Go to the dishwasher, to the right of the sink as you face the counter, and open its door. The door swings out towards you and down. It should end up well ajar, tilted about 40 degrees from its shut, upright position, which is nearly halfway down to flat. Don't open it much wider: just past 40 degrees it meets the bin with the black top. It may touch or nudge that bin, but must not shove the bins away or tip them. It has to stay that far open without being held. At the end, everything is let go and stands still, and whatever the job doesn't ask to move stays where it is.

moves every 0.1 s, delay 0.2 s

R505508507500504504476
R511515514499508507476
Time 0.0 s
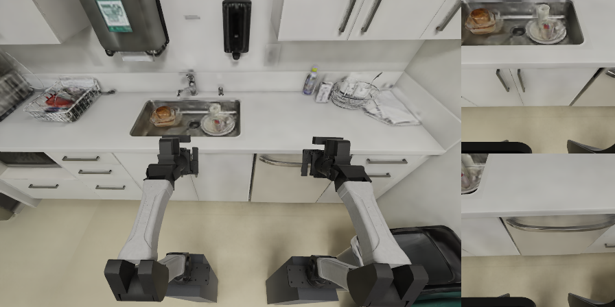C550 R576657358502566575600500498073 L451656362502565576600499498074

R520531526498515514487
R528549536495521520508
R530561542493524524500
R528566542494524527500
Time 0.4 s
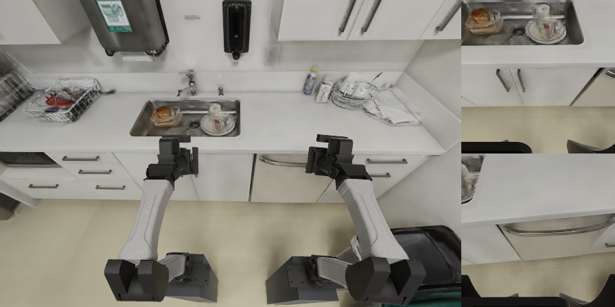C550 R584662366507566575598510482050 L451656362502565576600499498074

R525565542495525528500
R525561542497526528500
R524559544497526528500
R524554546499527527500
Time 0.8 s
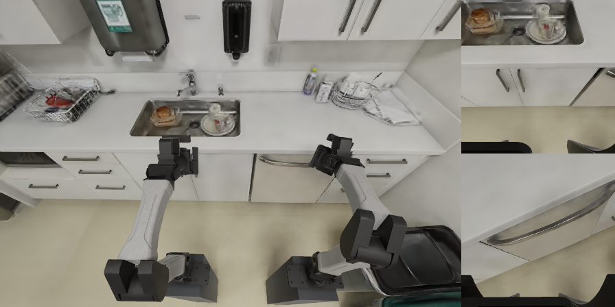C550 R592679377508573568587528460049 L451656362502565576600499498074

R525549549501527527500
R525549549501528526500
R524553548500528527500
R522556546498528527500
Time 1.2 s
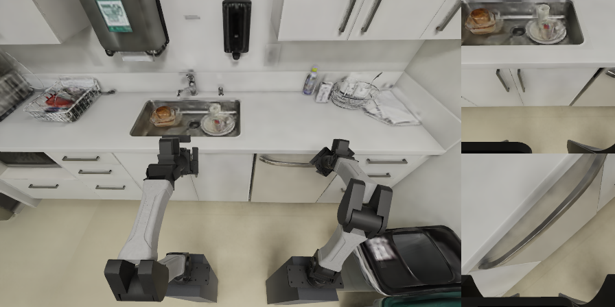C550 R600696391508577564565544438049 L451656362502565576600499498074

R518560543497528528500
R516562541497529528500
R512558535497527527500
R509555529496525525500
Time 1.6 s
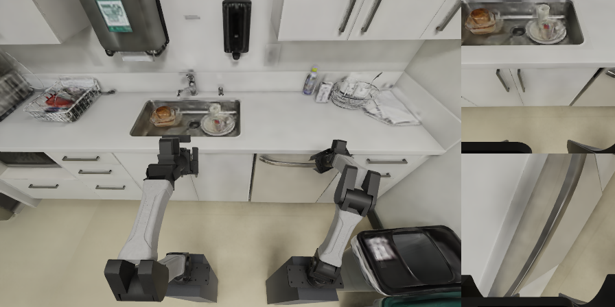C550 R607712407507579560535555424049 L451656362502565576600499498074

R505545520496520520500
R503537513496516517500
R500528502496510512500
R499523497496506509500
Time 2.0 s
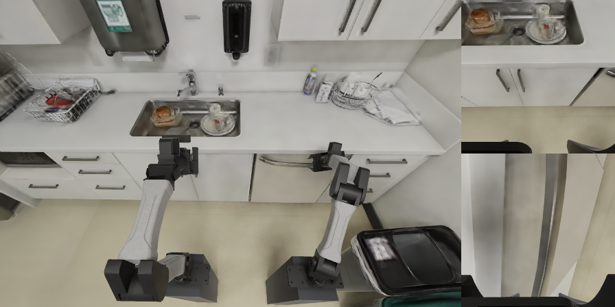C550 R610723418505581559508559419049 L451656362502565576600499498074

R498522492495504507500
R499522492495503506500
R499522492495502505500
R499523491495502505500
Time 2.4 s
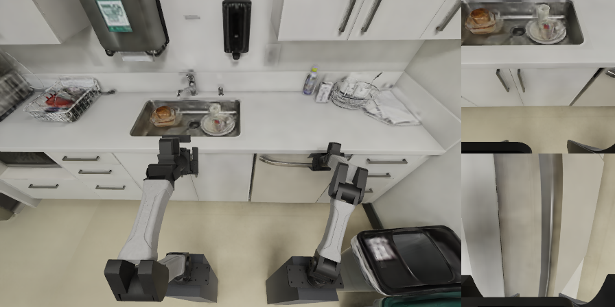C550 R610723419505580559504559419049 L451656362502565576600499498074

R499522491495501504500
R500516492496501503500
R500509494497501502500
R499502496
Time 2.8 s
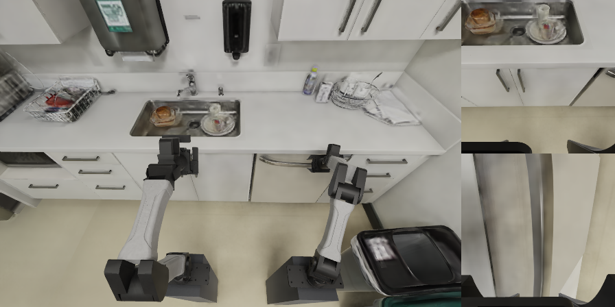C550 R610729417503583556501556417049 L451656362502565576600499498074

R498500498
R498500498
R498499498
R498499499
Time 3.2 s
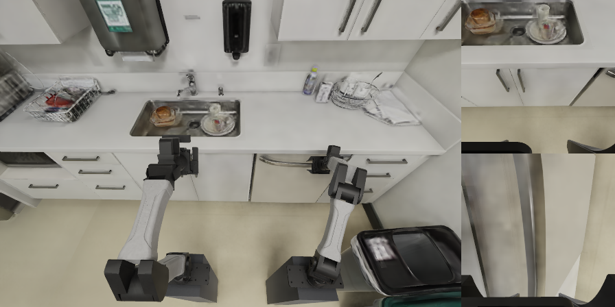C550 R610729417502583556500556417049 L451656362502565576600499498074

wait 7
R500510509
R500518516
R501522520
R502526519
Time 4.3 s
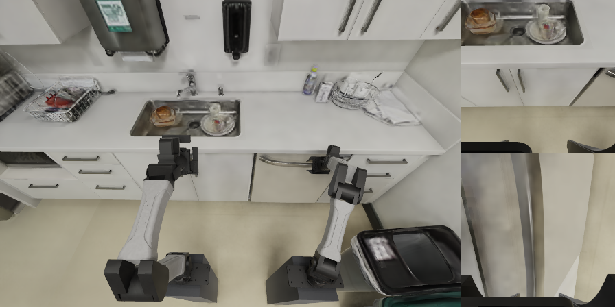C550 R611730419502583556500556417049 L451656362502565576600499498074

R499526515
R498522514
R497518513
R497514512
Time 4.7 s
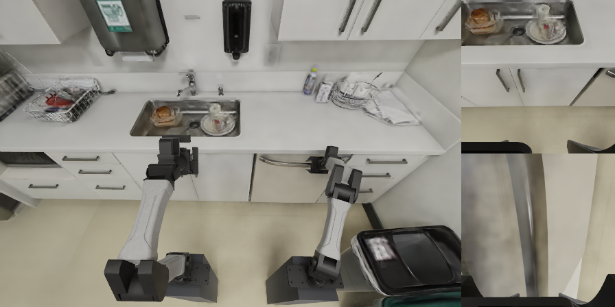C550 R612737422502583556499556417049 L451656362502565576600499498074

R498513511
R498513510
R498514509
R498514507
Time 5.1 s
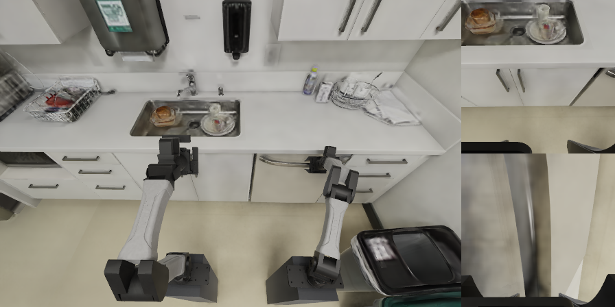C550 R612739425502583556499556417049 L451656362502565576600499498074

R497513506
R498512505
R498509505499500499460
R498508505500500499460
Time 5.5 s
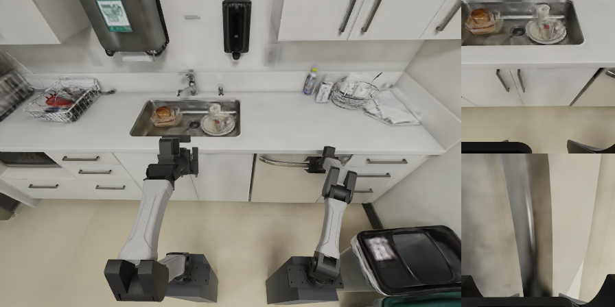C550 R611741426502583556499556417049 L451656362502565576600499498074

R498507504500500499465
R498508503499500499474
R498508503499500499474
R498508503499500499474
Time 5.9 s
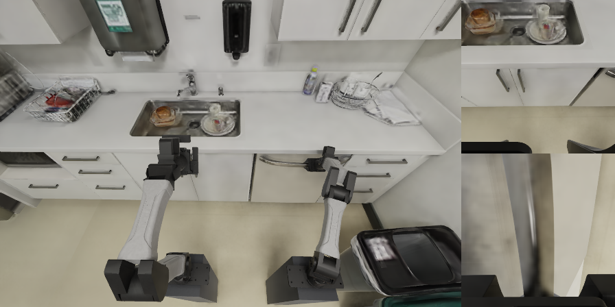C550 R611741426502583555500555417027 L451656362502565576600499498074

R498508503
R498507503
R499507503
R499507503
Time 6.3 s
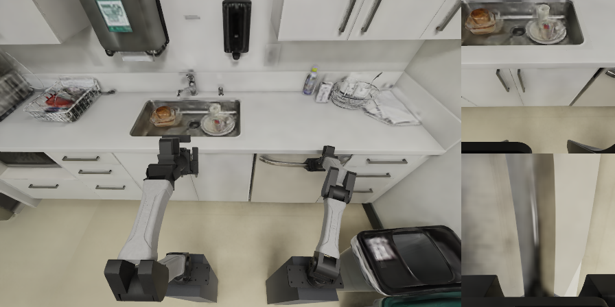C550 R611741426502584555501555416027 L451656362502565576600499498074

R499507503
R498507503
R498507503
R499507503
R498506494502502500490
R498505485
R497508471503502500490
R496510456500502501490
R496510455496501503490
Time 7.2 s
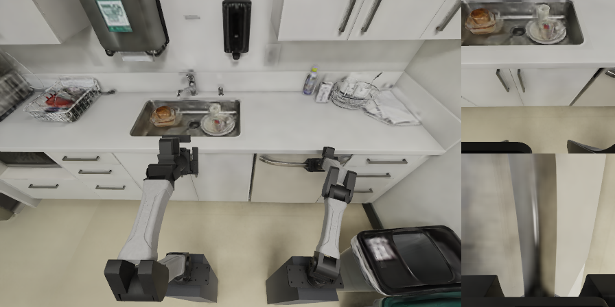C550 R612741425505578562502562422027 L451656362502565576600499498074

R492512449495499505490
R491513443494498506490
R490516434494498506490
R490517431493497506490
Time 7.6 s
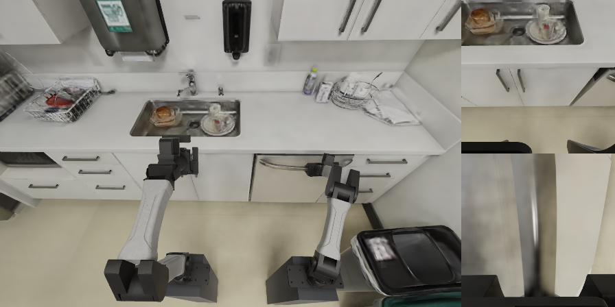C550 R612743418508575566502566425027 L451656362502565576600499498074

R490518429493496507490
R489519430492496508490
R489521428492496508490
R489522428492496508490
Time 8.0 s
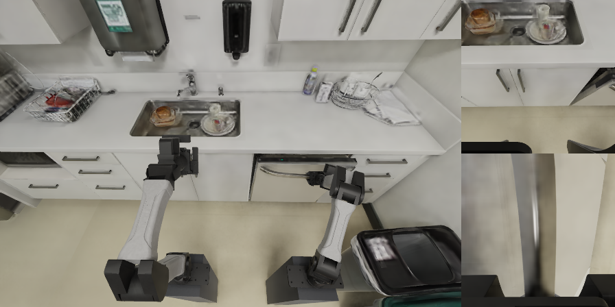C550 R611746406510572569502569428027 L451656362502565576600499498074

R489523429493496508490
R490524430493497507490
R490526430494497507490
R490526432494497507490
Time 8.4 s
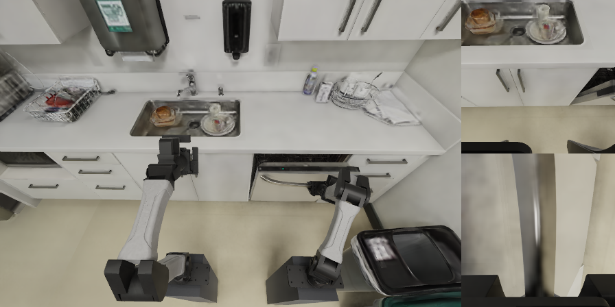C550 R611751391509570571503571429026 L451656362502565576600499498074

R490527435496497507490
R490527438498497507490
R490527442499497506490
R490529441499497506490
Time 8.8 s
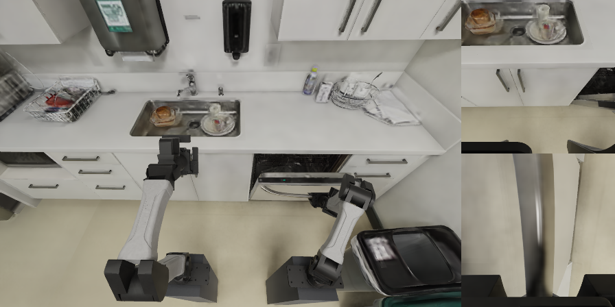C550 R611758377508570571502571429024 L451656362502565576600499498074

R490532440499497506490
R490533440498498505490
R490535439498499505490
R490536440497499504490
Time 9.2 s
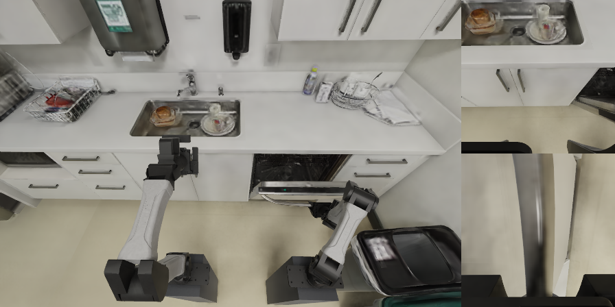C550 R611765366505566575502575433023 L451656362502565576600499498074

R490536443497499504490
R491536447497500504490
R491534453497500503490
R491529461498499503490
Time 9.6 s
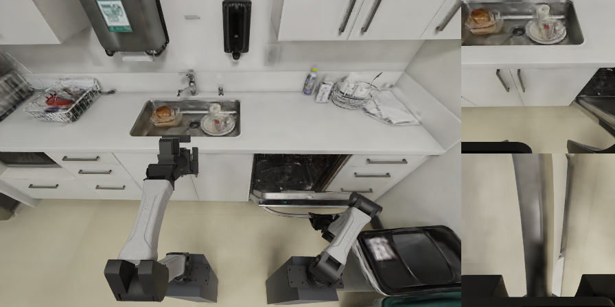C550 R610774354505565576502576435022 L451656362502565576600499498074

R491522469499499503490
R491513479500498504490
R491509483501498504490
R492507486502497504490
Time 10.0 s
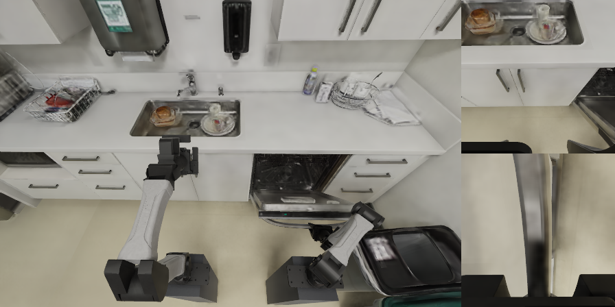C550 R610783344507567574502574433021 L451656362502565576600499498074

R491507487502498504490
R491507487501498504490
R491507488501498504490
R491507488500498504490
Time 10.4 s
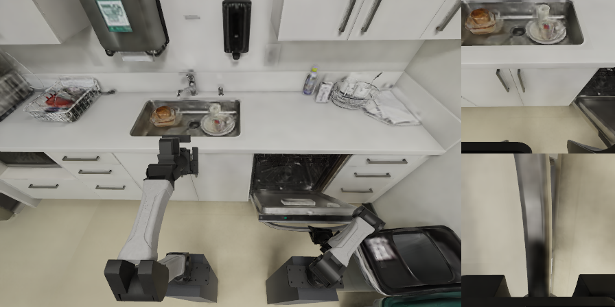C550 R610786342506565576502576435021 L451656362502565576600499498074

R491507488500498504490
R491506489500498504490
R491504491499498505490
R491503492499498504490
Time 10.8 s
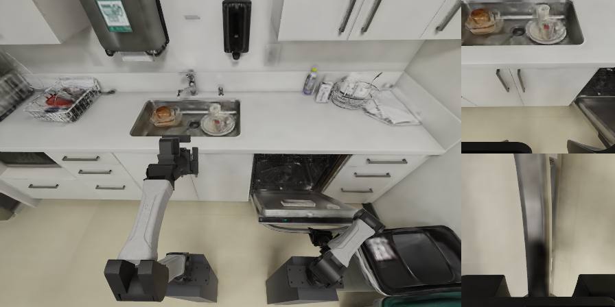C550 R610788341506564576502576436021 L451656362502565576600499498074

R492501493499498504490
R491501493499498504490
R491501493499498504490
R491501493499498504490
R492501494499498505490
R492501494499498504490
R492500494499499504490
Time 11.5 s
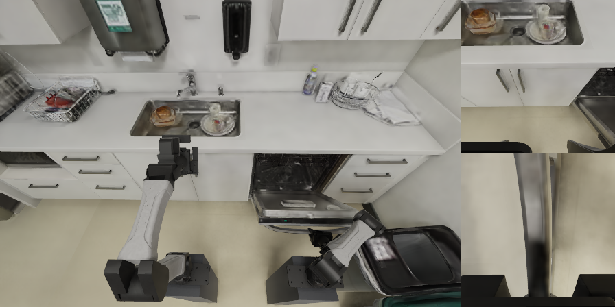C550 R610788340506564576502576435020 L451656362502565576600499498074

R492500495500499504490
R492499495500499504490
R492499495500499504521
R492499496500499504521
R492499496500499504520
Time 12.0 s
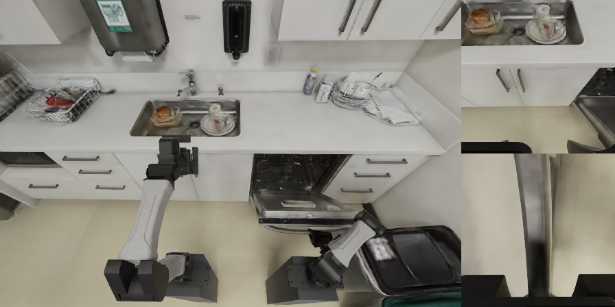C550 R610788340505565576502576435021 L451656362502565576600499498074

R498498499
R506497503501500496500
R511497505501501494500
R511497505501501494500
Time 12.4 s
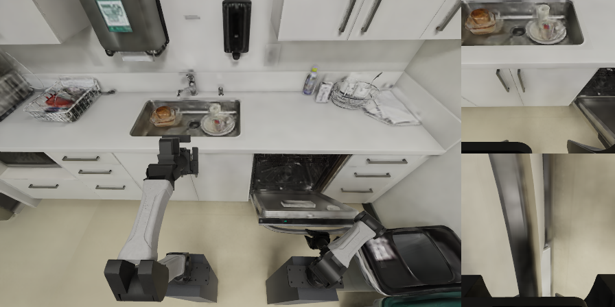C550 R606789337499566575497575434040 L451656362502565576600499498074

R511497505501501494500
R514489498501501495500
R516481490501501495500
R515467478498501496500
R513456473496500497500
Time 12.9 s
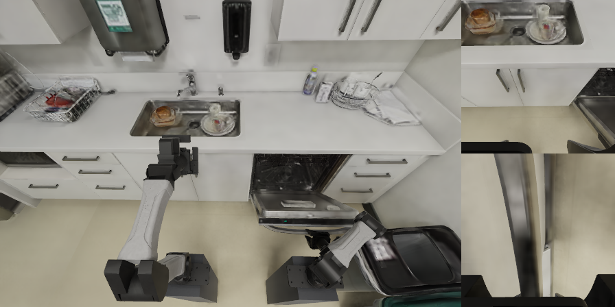C550 R606787336501566575497575434040 L451656362502565576600499498074

R507450474493497498500
R502450476491496500500
R497455481489496501535
R495459483488497502535
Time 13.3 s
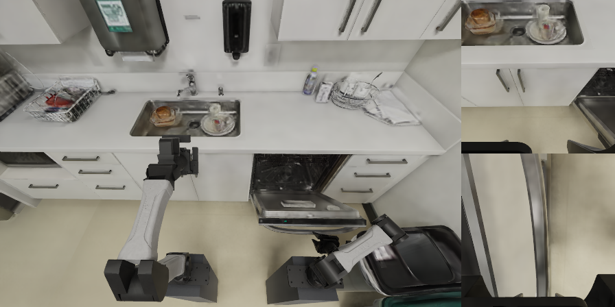C550 R611769327505570571499571430046 L451656362502565576600499498074

R494477487489498503522
R494492490492499504500
R493503492494500504500
R493505493495500504500
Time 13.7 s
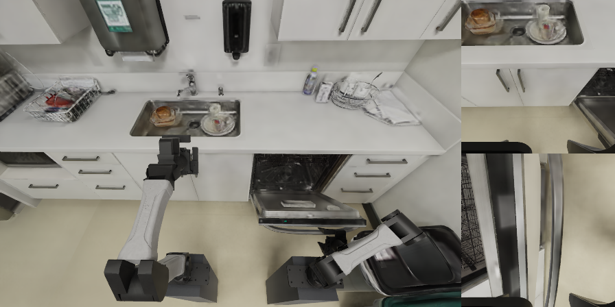C550 R611760325504574567502567426075 L451656362502565576600499498074

R496503496496500503500
R497503496497500502500
R499502498
hold
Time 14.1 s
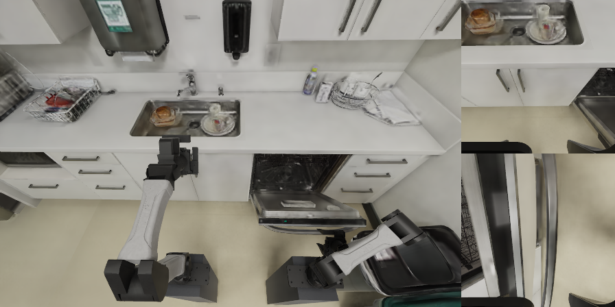C550 R609761324502576564500564424075 L451656362502565576600499498074

R503500501
R503499501
R504499502
R504499502
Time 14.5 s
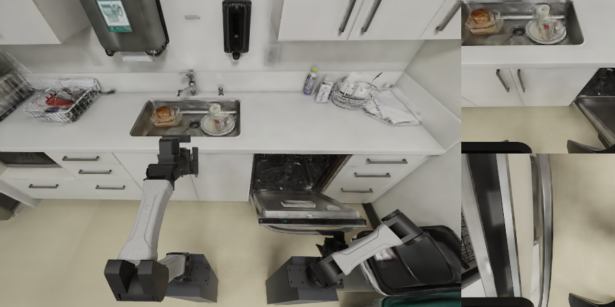C550 R609762323501577563499563423075 L451656362502565576600499498074

R503499502
R502499501
R502499501
R502499501
R502499501
R501499501
R501499501
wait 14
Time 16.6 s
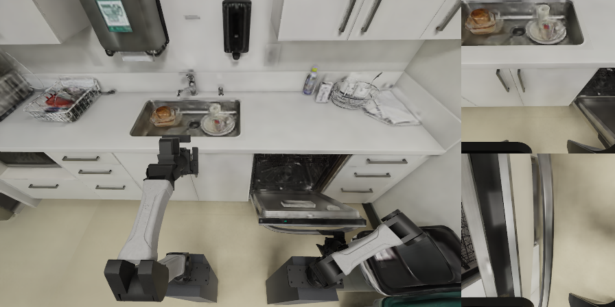C550 R609761323501577564500564423075 L451656362502565576600499498074

done
